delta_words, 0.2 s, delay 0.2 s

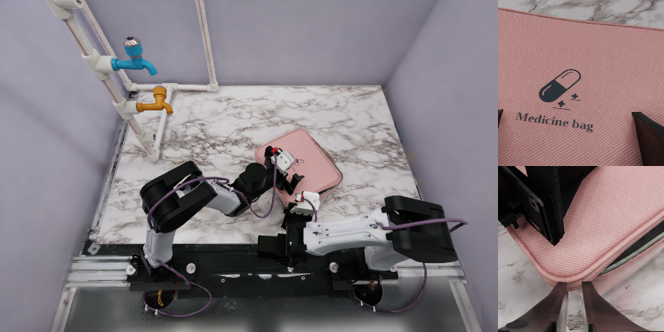R 140 758 283, 12 29 95, 99 5 -15, 11. L 145 740 410, 80 7 59, 59 0 -80, 89. Camera 852, 0 87 49, 100 0 0

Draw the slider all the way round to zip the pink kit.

R right 19 down 1 near 5 tipnear 3 ccw 5 tipleft 2 close 3 L left 4 down 19 near 3 tipnear 3 tipleft 3
